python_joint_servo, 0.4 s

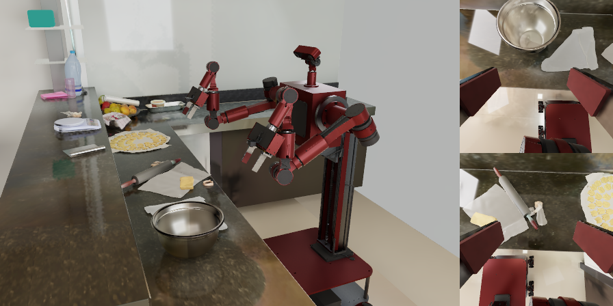R joints 166 -81 -81 -106 0 149 -13, 544 -394 282, 55 -1 -84, 0 -100 1, 84. L joints -145 -97 107 -127 0 151 -18, 541 395 281, 54 0 -84, 0 -100 0, 83. Torso joints 563. Base. Head 4 42. Camera 1145 1651 831, -36 -87 -34, -92 38 0
right.servo_j([2.895, -1.414, -1.408, -1.850, -0.004, 2.609, -0.234])
right.gripper.move(0.084)
left.servo_j([-2.529, -1.691, 1.859, -2.225, 0.007, 2.629, -0.306])
left.gripper.move(0.083)
torso.move(0.563)
base.move(0.000, 0.000, 0.000)
head.move(0.070, 0.733)

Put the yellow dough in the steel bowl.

right.gripper.move(0.082)
left.gripper.move(0.082)
base.move(0.019, -0.003, 0.000)
head.move(0.070, 0.730)
